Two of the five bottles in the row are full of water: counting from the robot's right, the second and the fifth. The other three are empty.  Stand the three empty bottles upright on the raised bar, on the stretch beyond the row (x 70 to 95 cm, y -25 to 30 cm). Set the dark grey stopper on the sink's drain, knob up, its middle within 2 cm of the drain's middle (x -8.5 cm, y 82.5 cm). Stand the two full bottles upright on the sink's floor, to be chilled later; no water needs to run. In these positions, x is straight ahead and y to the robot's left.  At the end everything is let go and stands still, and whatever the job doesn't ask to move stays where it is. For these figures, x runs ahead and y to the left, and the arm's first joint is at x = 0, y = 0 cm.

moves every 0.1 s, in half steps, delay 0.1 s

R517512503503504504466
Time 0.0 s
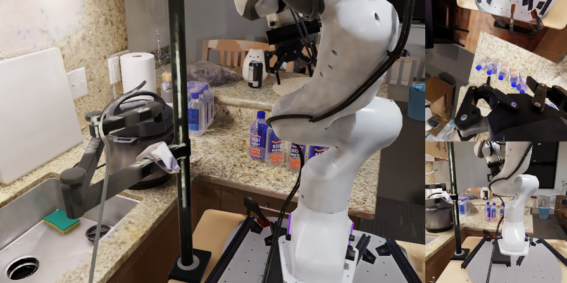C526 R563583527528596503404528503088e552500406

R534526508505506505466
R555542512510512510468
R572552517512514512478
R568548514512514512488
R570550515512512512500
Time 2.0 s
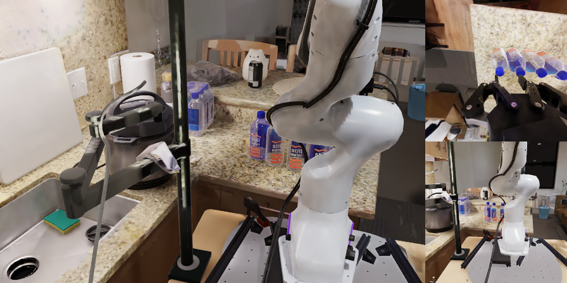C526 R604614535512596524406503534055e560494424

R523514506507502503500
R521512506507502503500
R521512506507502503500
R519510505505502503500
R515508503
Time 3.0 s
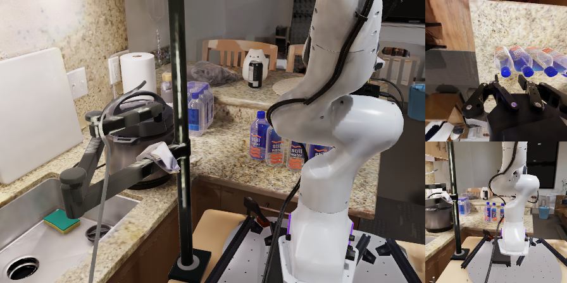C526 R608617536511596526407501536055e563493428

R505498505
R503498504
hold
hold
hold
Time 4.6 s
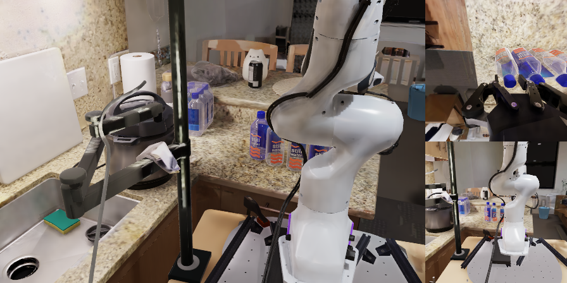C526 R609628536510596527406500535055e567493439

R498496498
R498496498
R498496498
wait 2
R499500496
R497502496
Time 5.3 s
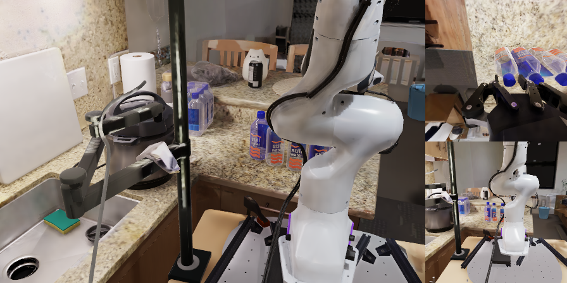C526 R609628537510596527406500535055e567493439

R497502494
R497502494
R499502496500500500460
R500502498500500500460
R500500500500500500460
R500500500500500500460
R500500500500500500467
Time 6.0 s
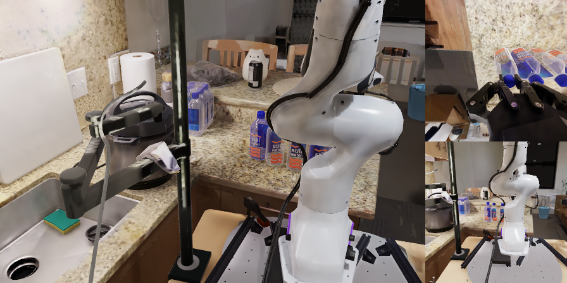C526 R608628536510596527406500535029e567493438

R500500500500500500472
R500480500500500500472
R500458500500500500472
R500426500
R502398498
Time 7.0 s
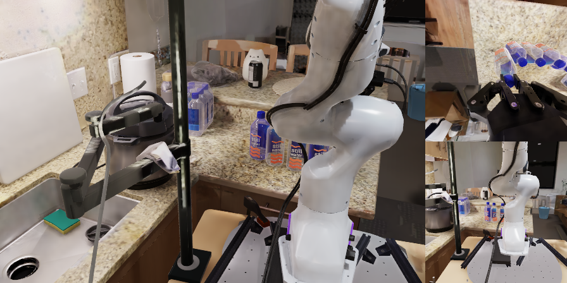C526 R607602537507595530406497534029e561495419

R527400538493504493490
R529432535493504493490
R527462525491504494490
R525490512491504494490
R521504506489504494490
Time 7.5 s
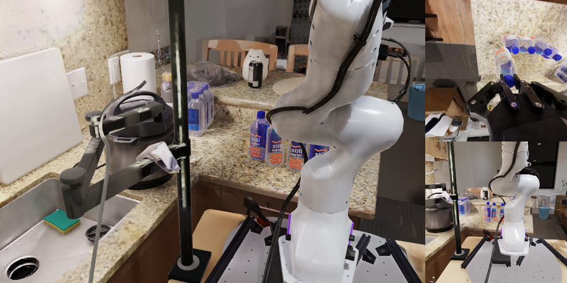C526 R608588542508595532406496534029e559496415

R521506504491504494490
R521504504491504494490
R519502505493504495490
R513502504495504497490
R507502503
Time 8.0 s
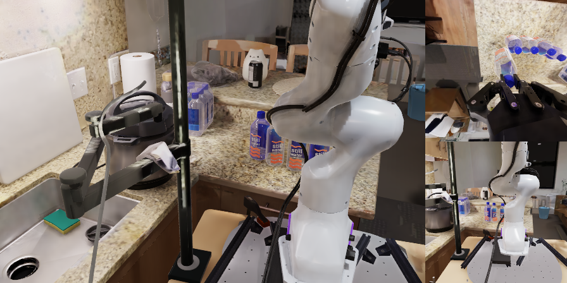C526 R610589542510596528406500535029e559495418

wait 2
R499498496
R499498496
R499498496
R497498496
R497498496
R497498496
R497498496
R497498496
hold
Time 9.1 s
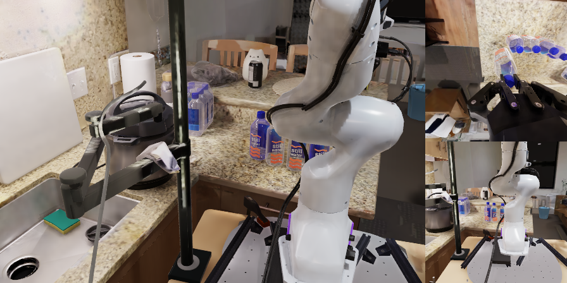C526 R611589542511596527407500536029e559495419

hold
hold
R498504498
hold
hold
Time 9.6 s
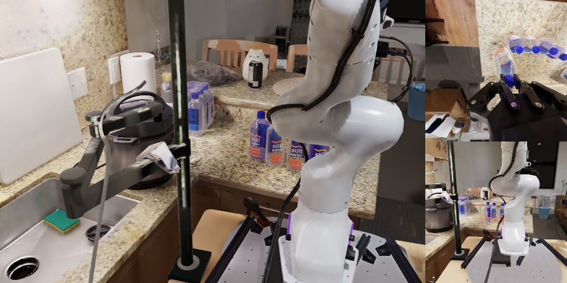C526 R611589542511596527407500536029e559495419

R503498506e503498506
R510490522e510496521
R521482547e519492545
R535474579e528488576
R549472613e542484614
R561478643e554486649
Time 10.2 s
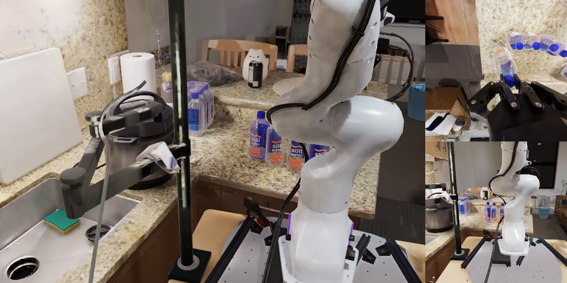C526 R613585548512595529407501536029e561494424

R570488666e565494677
R575500685495500505490e571508696
R575512698495500505490e575524708
R573526704495498507490e576542712
R569542705495498507490e575560708
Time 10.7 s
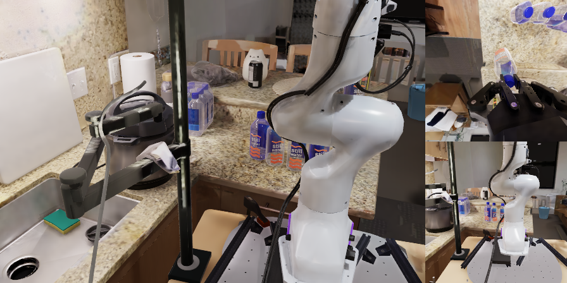C526 R626581574514595528407502537029e570495448

R563554698497496507490e571576698
R555564687497496507490e565588685
R546568672499494506490e558596668
R537568654499494504490e550598647
R529564633499494504490e541594625
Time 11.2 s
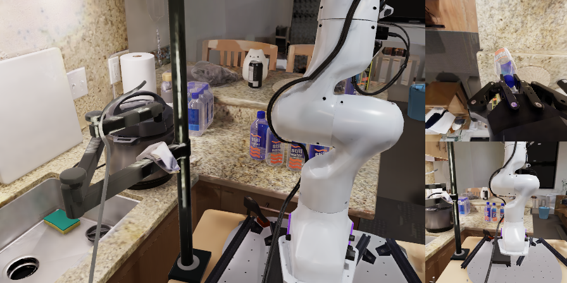C526 R635589599513595527407502537029e579504473

R520556608499494504490e533584602
R511542581501494504490e524566575
R505528558501496504490e516548552
R499518539501496506490
R495512527501496506490
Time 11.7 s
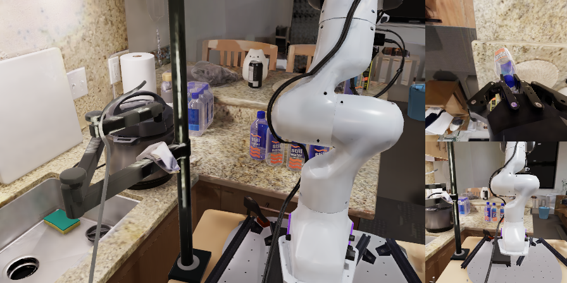C526 R639596613513595527407502536029e583514487

R494512523501496506490
R493514520501496506490
R493516520499496504490
R497516517
R498512513
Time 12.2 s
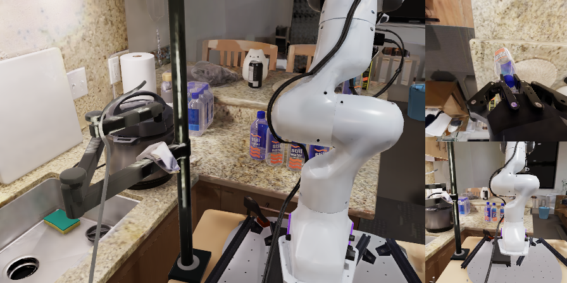C526 R638597615511596527406501535029e584515488

R499506508
hold
R502496498
R501496496
R501498496
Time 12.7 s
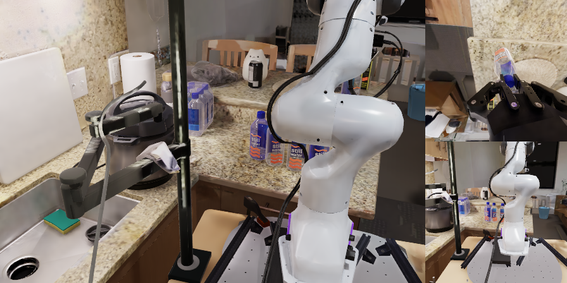C526 R638598616510596527406500534029e584517490

R499498496
R497498496
R497498496
R497498496
R499498496
R499498496
R499500496500500502527
R499500496500500502527
R499500496500500500527
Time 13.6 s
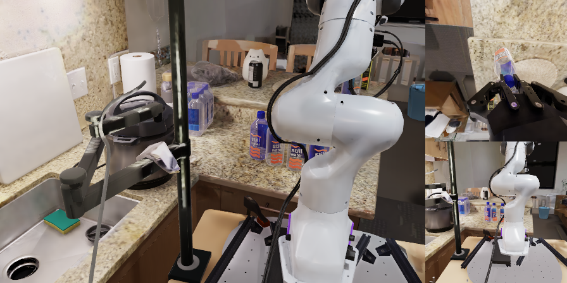C526 R638598616510596527406500534035e584517490

R499498496500500500519
R497478493500500500511
R492456487
R480444477
R468440469
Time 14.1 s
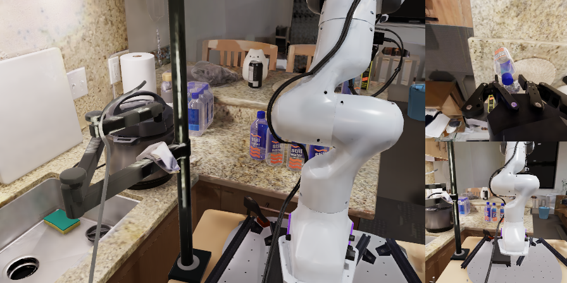C526 R638593615510596527406500534055e583515488

R445460457
R429480444
R439498448
R439512444500500498500
R441522444
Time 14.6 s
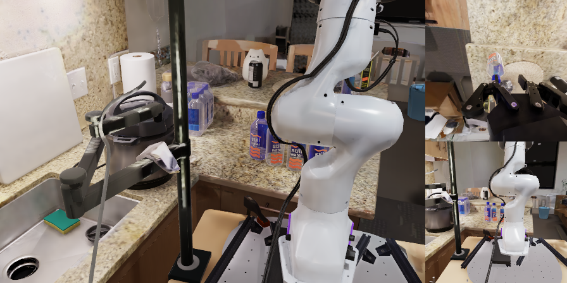C526 R628587609507596526405498533055e579509481

R434528441503498495500
R451522454503500493500
R446522453503498493500
R442522450505496493500
R433526445505496493500
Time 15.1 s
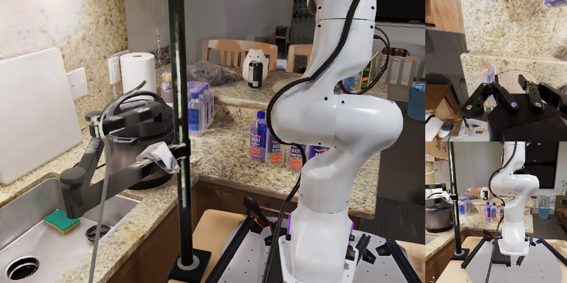C526 R616592600506596526405498530055e575503473

R449520457505496493500
R447520455505496493500
R445520453505496493500
R435526447505494493500
R450518460505496493500
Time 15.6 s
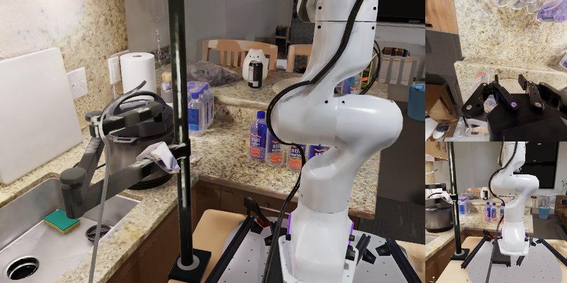C526 R606596592504596526403497526055e572499466

R448520459505496493500
R445520455505494493500
R436524451505494493500
R450518462505496493500
R448518461507494493500
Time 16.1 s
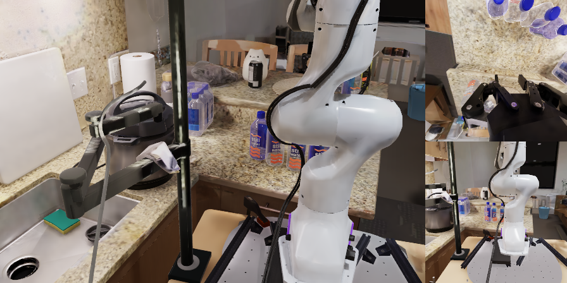C526 R594602583503597526402497521055e568496458

R445518457507494493500
R436524451507492493500
R451516464507494493500
R448516463507494493500
R446516459507494493500
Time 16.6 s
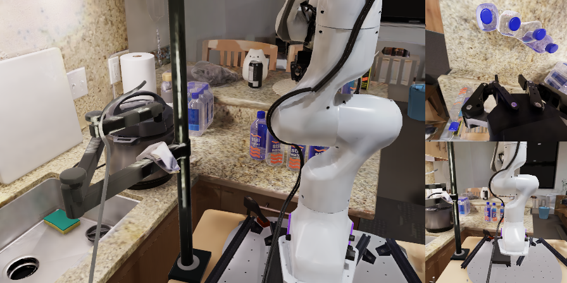C526 R583606575502596526401498516055e566495452

R436522453507492493500
R451514466507494493500
R448516463507494495500
R444516462507494495500
R439520458507494495500
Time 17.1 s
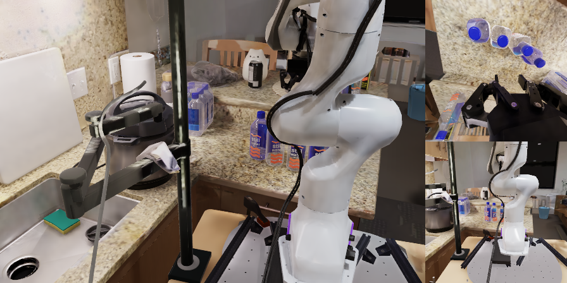C526 R573611567501597526401498511055e564494447

R447514467507494495500
R454510472507496495500
R461508479507496497500
R466506482507496497500
R469506485507496497500
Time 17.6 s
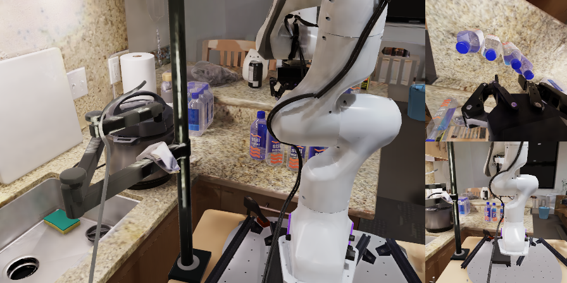C526 R565615561501597526400499507055e562493443

R472502489507498497500
R474500493507498497500
R477500494507500497500
R479498496507500497500
R479500496507500497500
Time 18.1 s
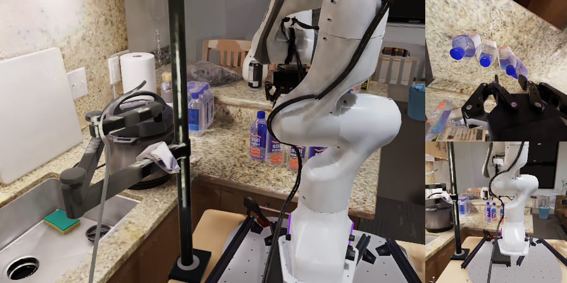C526 R560617557500597526400499505055e562493441

R481498497507498497500
R484496501507498497500
R489494504507500497500
R491494508507500497500
R493492507508500499500
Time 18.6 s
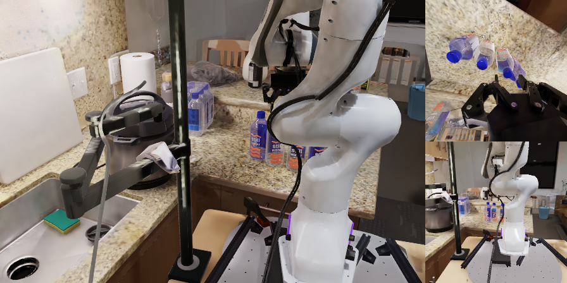C526 R559617556500597526400499504055e561493440

R494494509508500499500
R494492509508500499500
R495494507506502497500
R496496503
hold
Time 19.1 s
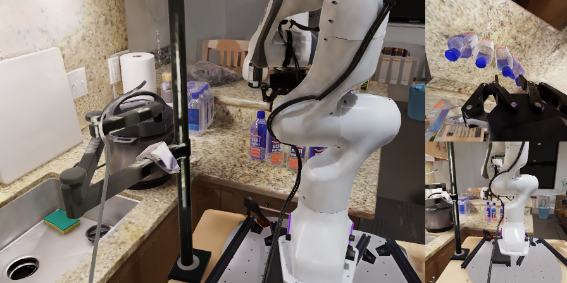C526 R558617557501596529400500504055e561493440

hold
R506500501
R506500501
R506500501
R504500501
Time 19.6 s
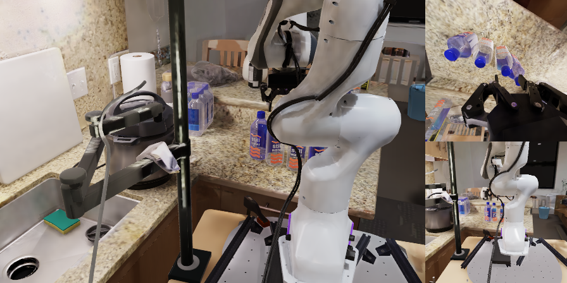C526 R558616557502596529400500505055e561493439

hold
hold
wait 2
R499526504e502502524
R498570509e505506568
R494594509500498502500e507510590
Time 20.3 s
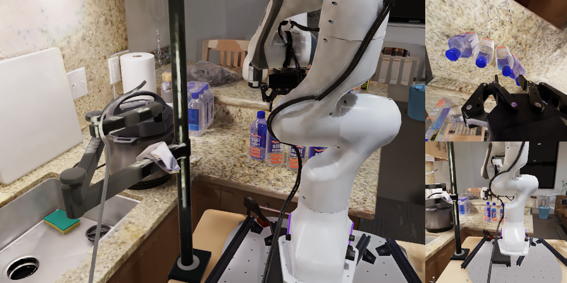C526 R558617557502596529400501505055e561493440

R494584509e505510582
R496560509
R496530511
R498512511
R500504510
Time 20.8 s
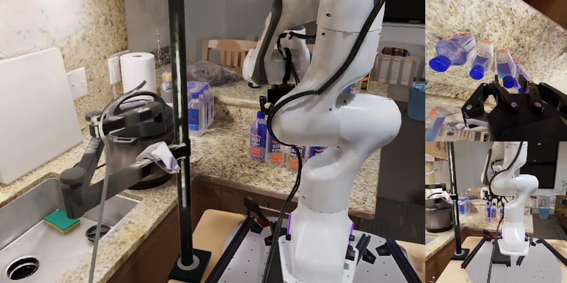C526 R557628557501596529400500504055e562494449

R500504510
R500504510
R499506508
R499506506
R501504504
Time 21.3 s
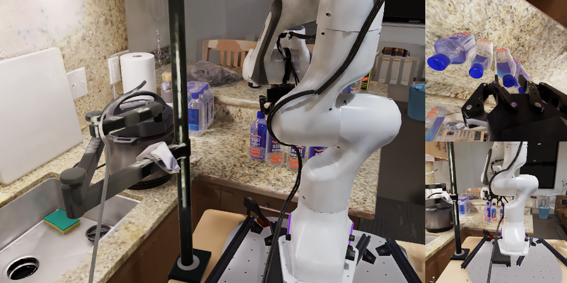C526 R557628558501596529400500504055e562494450

hold
hold
hold
hold
hold
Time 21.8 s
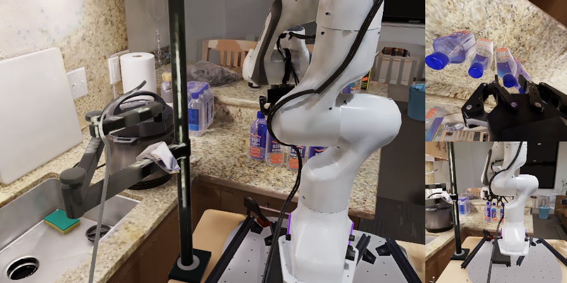C526 R557628558501596529400500504055e562495451

R500500498500500500460
R500500498500500500460
R500500498500500500460
R500498498500500500460
R500500498500500500467
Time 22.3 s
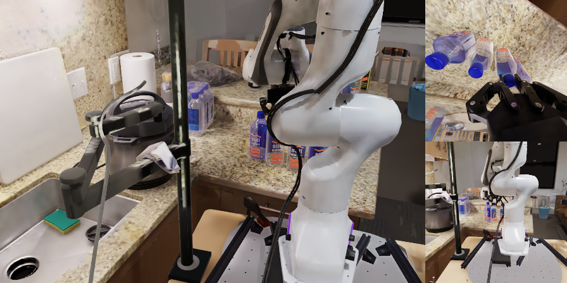C526 R557628558501596529400500503029e562495451

R500500498500500500471
R500478498500500500471
R500458498500500500471
R499424496
R499396494
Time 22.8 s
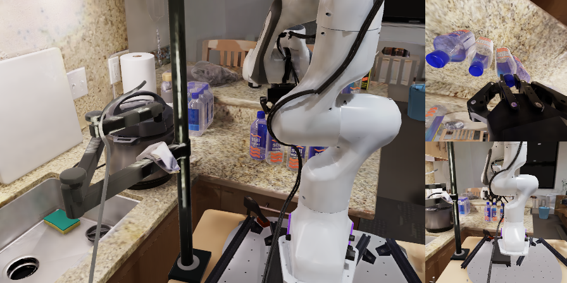C526 R558626559501595530400500503029e562494448

R498370490
R498354488
R498360488
R500372490
R504386511
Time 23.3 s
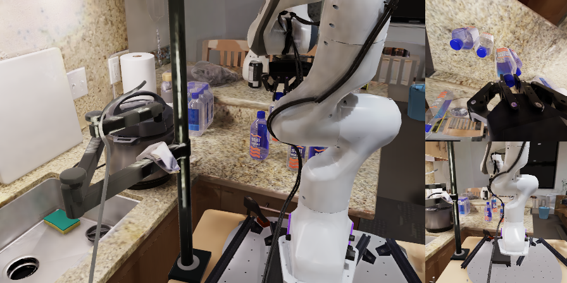C526 R558603560501595531400500503029e561493434

R508394533
R507428529
R508460519494502501490
R505488505494502501490
R504502499492502499490
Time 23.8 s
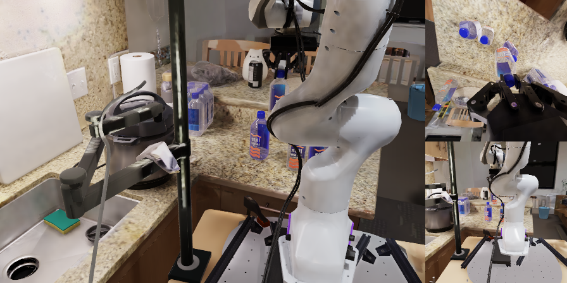C526 R558589564501595532400500503029e561493430

R504504497494502499490
R504502497494502499490
R504498499
R504498501
R504498501
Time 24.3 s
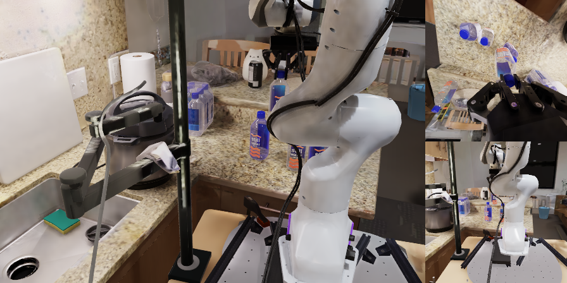C526 R558590564501596530400500504029e561493431

hold
hold
hold
hold
hold
